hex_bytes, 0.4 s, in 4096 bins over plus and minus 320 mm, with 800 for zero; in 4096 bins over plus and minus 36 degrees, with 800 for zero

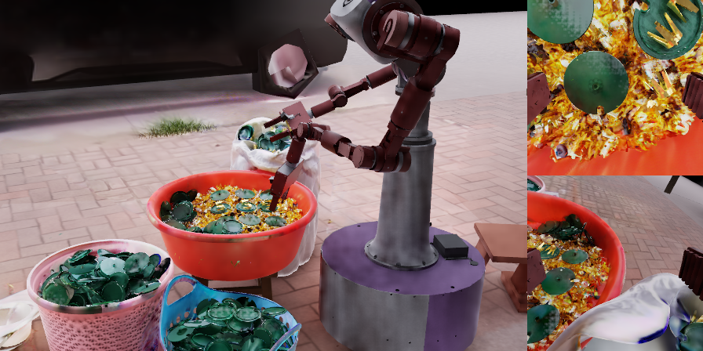R 26 646 2262, -91 39 -10, -22 -28 94, 92. L 52 828 1995, -26 95 20, 41 -8 91, 92. Camera 1284, 0 34 94, 100 0 0

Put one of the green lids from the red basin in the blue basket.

8008008008008008000008067B98108B07E3837000
